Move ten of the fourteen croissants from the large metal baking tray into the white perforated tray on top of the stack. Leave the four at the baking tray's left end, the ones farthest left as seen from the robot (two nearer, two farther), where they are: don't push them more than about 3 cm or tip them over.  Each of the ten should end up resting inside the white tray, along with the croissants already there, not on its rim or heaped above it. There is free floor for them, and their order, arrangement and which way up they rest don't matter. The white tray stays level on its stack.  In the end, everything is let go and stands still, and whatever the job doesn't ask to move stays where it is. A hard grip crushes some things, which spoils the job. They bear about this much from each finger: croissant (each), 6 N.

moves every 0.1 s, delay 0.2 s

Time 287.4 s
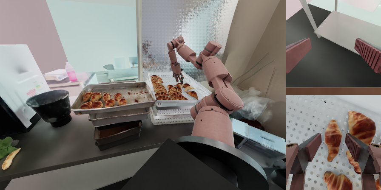C529 R583585455542589518540499408049e581528388 L316689256446568550569502573081e405631165 E456529

R500489500500500500508
R500495501
hold
hold
hold
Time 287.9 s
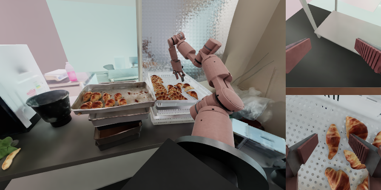C529 R584580455543589517540499408061e578525388 L316689256446568550569502573081e405631165 E456529

R491498501501497501500e501500500
R465493506502489503500e495496499
R433486508503479504500e486492499
R404480502504470505500e479488498
R382476488504462506500e475485496
R368474468504456505500e471483493
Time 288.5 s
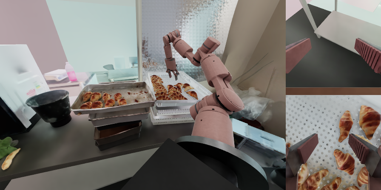C529 R562576457533590529560504420061e574523387 L316689256446568550569502573081e405631165 E456529

R366477443503453503500e468482490
R374482417501452500500e466481488
R392490398500452498500e466481485
R415499387499454496500e470482483
R443507387498458493500e472484483
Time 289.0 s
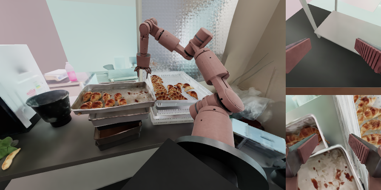C529 R493565426492590543599511495061e558514382 L316689256446568550569502573081e405631165 E456529

R467512397498463492500e476487483
R484514413498471492500e481490485
R496512437499479493500e485492488
R500507465500488496500e493496494
R500503488500496499500e498499498
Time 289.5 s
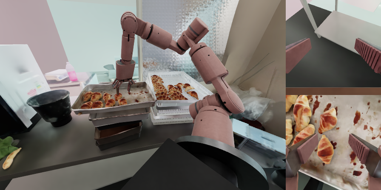C529 R470570372479594527580501560061e545507374 L316689256446568550569502573081e405631165 E456529

R500501498
hold
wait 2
R499500499500498500495
R498501499500497500495
R499507499500499500495
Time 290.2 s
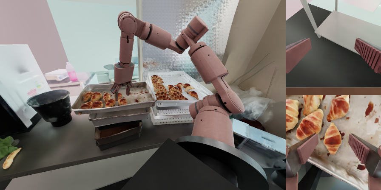C529 R470571365479594526575499566061e543506372 L316689256446568550569502573081e405631165 E456529

R500512500
R500513500
R500513500
R500513500500499500495
R500513500500499500495
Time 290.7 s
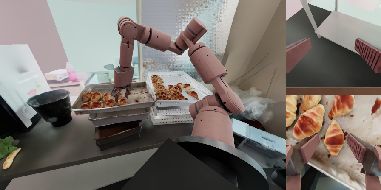C529 R469576364478594525574499567056e543507374 L316689256446568550569502573081e405631165 E456529

R500508500
R500502500500500500495
R500500500500500500495
R500499500500500500495
R500499500500500500495
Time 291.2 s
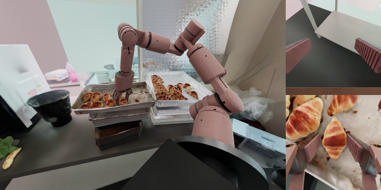C529 R469580365478594525574499568049e543508375 L316689256446568550569502573081e405631165 E456529

R500500500500499500495
R500500500500499500495
R500500500500500500495
R500500500500500500495
R500500500500500500495
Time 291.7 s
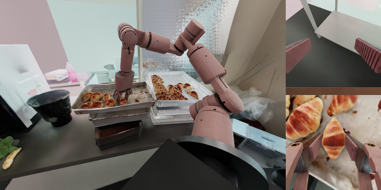C529 R470580365478594525574499568042e543508375 L316689256446568550569502573081e405631165 E456529

R500500500500500500495
R500500500500500500495
R500500500500500500495
R500500500500500500495
R500500500500500500509
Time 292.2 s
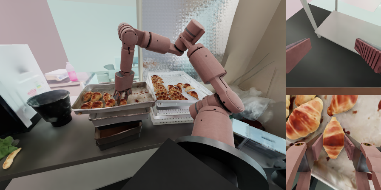C529 R470580365478594525574499568038e543508375 L316689256446568550569502573081e405631165 E456529

R500494500
R500488500
R500487500
R500487500
R500486500
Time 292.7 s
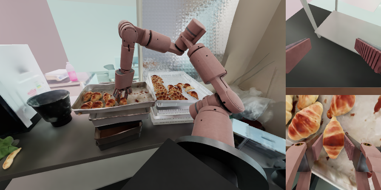C529 R470577365478594525574499568038e544508374 L316689256446568550569502573081e405631165 E456529

R500487499
R499487499
R499487500
R500488500
R500493500
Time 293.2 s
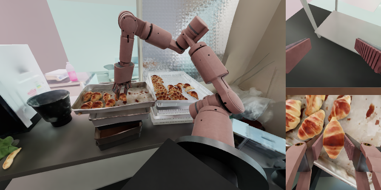C529 R470570365478594525574499568038e543505372 L316689256446568550569502573081e405631165 E456529

hold
hold
hold
R500497509500502501500e503500502
R501491536501508503500e511502507
R507484570501516506500e521506512
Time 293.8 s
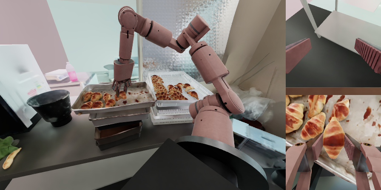C529 R469567366477594525574500567038e545505372 L316689256446568550569502573081e405631165 E456529

R523482600501522507500e532509517
R548485620502527506500e539512518
R576494627501532504500e543516518
R603506620499533501500e544519516
R623518601497533499500e544520512
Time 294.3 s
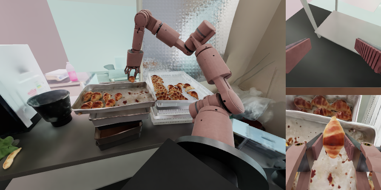C529 R484559415480591537593506535038e558509379 L316689256446568550569502573081e405631165 E456529

R630527575496530497500e541520509
R620531549494525496500e535519505
R595528526494520497500e525515503
R557518510496512498500e515509501
R520507503499504499500e505503500
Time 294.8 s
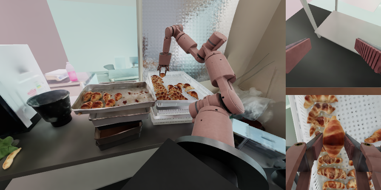C529 R547571459505593536598502481038e579519384 L316689256446568550569502573081e405631165 E456529

R503501501
hold
hold
hold
R500506500
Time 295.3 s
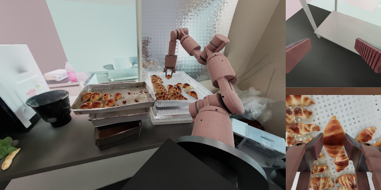C529 R557574461509594533597499474038e583521385 L316689256446568550569502573081e405631165 E456529

R500512500
R501514500
R501510500
R501510499
R500513500
R500514500
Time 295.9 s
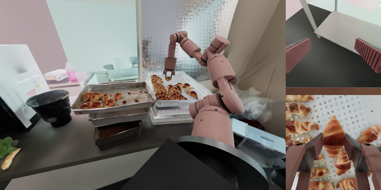C529 R557579461509594533597500474038e585523385 L316689256446568550569502573081e405631165 E456529

R501510500
R501510500
R500511500
R501511499
R501510499
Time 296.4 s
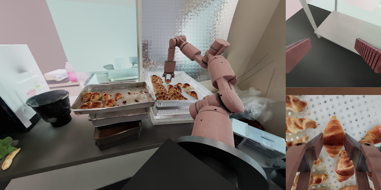C529 R557585461509594533597500474038e588526386 L316689256446568550569502573081e405631165 E456529

R500507500
R500502500499500500518
R500500500499500500518
R500499500500500500512
hold
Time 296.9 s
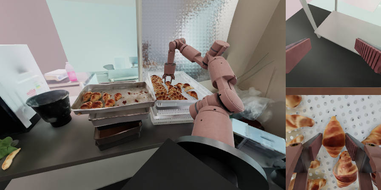C529 R557589461509594533597499474048e589527386 L316689256446568550569502573081e405631165 E456529

R500494500
R500488500
R500486500
R500486500500500500507
R499486500500500500507
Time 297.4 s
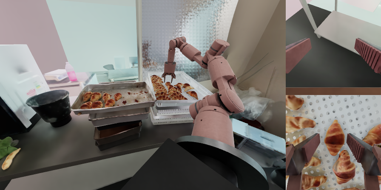C529 R557586461509594532597499474055e588526386 L316689256446568550569502573081e405631165 E456529

R499486500
R500492501
hold
hold
hold
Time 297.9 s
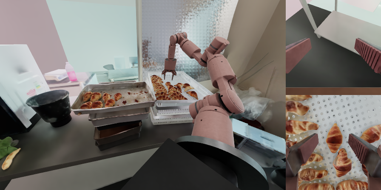C529 R557580461509594532597499474060e584523385 L316689256446568550569502573081e405631165 E456529

R491496498501499500500e497498500
R469486494502498499500e485493501
R440475486504496499500e467487501
R414470473505493499500e454484499
R397471458505490498500e441484496
R388478442505489498500e432487492
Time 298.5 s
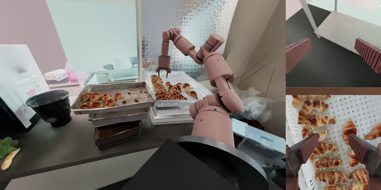C529 R538572456509593537597500478060e574520385 L316689256446568550569502573081e405631165 E456529

R388488426504488499500e428492486
R395499413503487499500e428499481
R410507407501488499500e432505476
R427511407499488500500e439508474
R446513418498490500500e452510476
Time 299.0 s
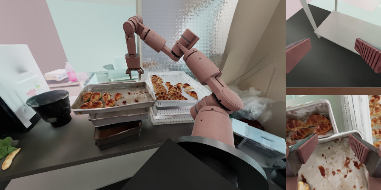C529 R481565417502590544600499498060e539516379 L316689256446568550569502573081e405631165 E456529

R464512436498493500500e465509479
R482507462499496500500e480506488
R494502486e493503496
R499501498
hold
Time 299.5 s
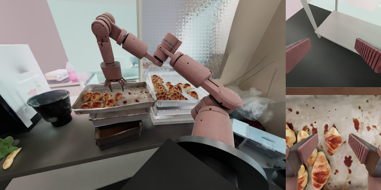C529 R460570384496591542599499511060e518520368 L316689256446568550569502573081e405631165 E456529

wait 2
R500503501500504500500
R500507502500508500500
R500511501500504500500
R500513500
R500513499
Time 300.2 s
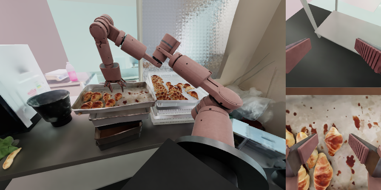C529 R460573384499591542600500505060e517521367 L316689256446568550569502573081e405631165 E456529

R500508500
R500508501500500500495
R500512500500500500495
R501508500500500500495
R501502500500500500495
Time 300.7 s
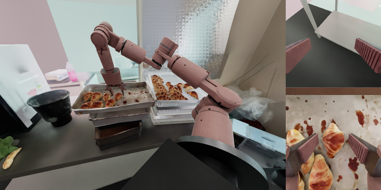C529 R460579384499591542600499504058e517524369 L316689256446568550569502573081e405631165 E456529

R500500500500500500495
R500500500500500500495
R500500500500500500495
R500500500500500500495
R500500500500500500495
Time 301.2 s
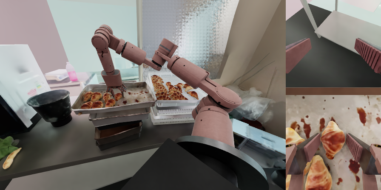C529 R460580384499591542600499504051e517525370 L316689256446568550569502573081e405631165 E456529

R500500500500500500495
R500500500500500500495
R500500500500500500495
R500500500500500500495
R500500500500500500495
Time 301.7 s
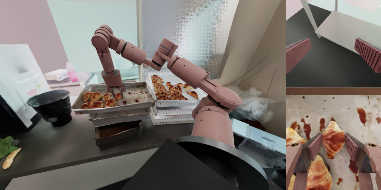C529 R460580384499591542600499504043e517525370 L316689256446568550569502573081e405631165 E456529

R500500500500500500495
R500499500500500500495
R500499500500500500509
R500494500
R500488500
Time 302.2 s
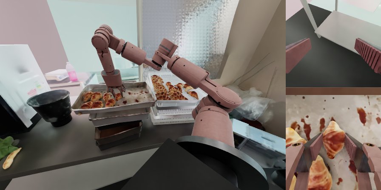C529 R460580384499591542600499504041e517525370 L316689256446568550569502573081e405631165 E456529

R500486500
R500492500
R500492500
R500488500
R499486500
